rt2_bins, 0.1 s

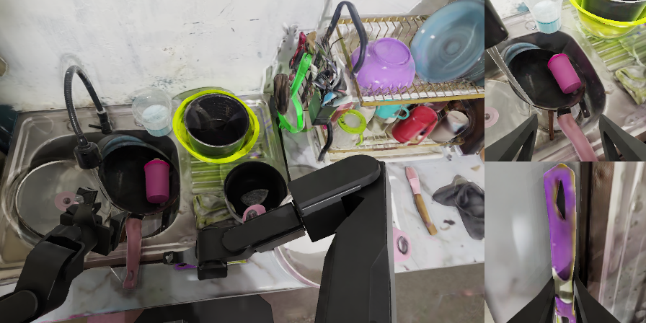R 243 -67 12, 0 3 -100, 100 -5 -1, 17. L 353 138 154, 69 -32 -65, -42 -91 -1, 60. Camera 119 -74 823, 43 -12 -89, -14 -99 7

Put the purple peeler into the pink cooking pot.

0 125 126 143 127 130 129 234 128 128 128 128 128 128 101
